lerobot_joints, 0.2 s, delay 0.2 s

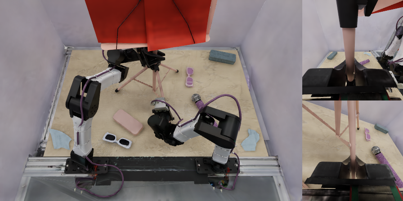R joints 64 103 34 43 69 6, 283 -74 80, 98 -12 -18, -6 -95 32, 11. L joints -23 120 85 72 64 -35, 409 -42 315, -2 -96 26, -100 3 3, 17. Camera -165 8 944, 49 0 -87, 0 -100 0
{"right_j1.pos": 64.4, "right_j2.pos": 103.0, "right_j3.pos": 33.6, "right_j4.pos": 42.7, "right_j5.pos": 69.4, "right_j6.pos": 6.4, "right_grip.pos": 13, "left_j1.pos": -23.1, "left_j2.pos": 120.2, "left_j3.pos": 84.7, "left_j4.pos": 71.7, "left_j5.pos": 64.4, "left_j6.pos": -34.9, "left_grip.pos": 19}

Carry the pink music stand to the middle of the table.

{"right_j1.pos": 64.5, "right_j2.pos": 102.6, "right_j3.pos": 33.7, "right_j4.pos": 40.2, "right_j5.pos": 70.2, "right_j6.pos": 6.6, "right_grip.pos": 0, "left_j1.pos": -23.3, "left_j2.pos": 120.3, "left_j3.pos": 84.2, "left_j4.pos": 68.9, "left_j5.pos": 66.0, "left_j6.pos": -34.0, "left_grip.pos": 0}
